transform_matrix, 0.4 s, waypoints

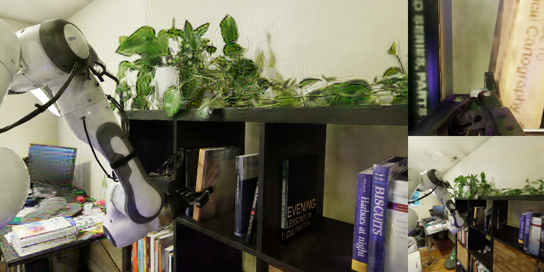R 685 177 104, 97 -9 21, -10 -100 0, 34. Camera 23 -448 346, 72 69 -7, 70 -72 1
matrix: -0.211 -0.097 0.973 0.685 0.020 -0.995 -0.095 0.177 0.977 0.000 0.212 0.104; gripper: 0.034

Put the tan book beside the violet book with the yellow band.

matrix: -0.207 -0.093 0.974 0.684 0.020 -0.996 -0.091 0.181 0.978 0.000 0.208 0.106; gripper: 0.035
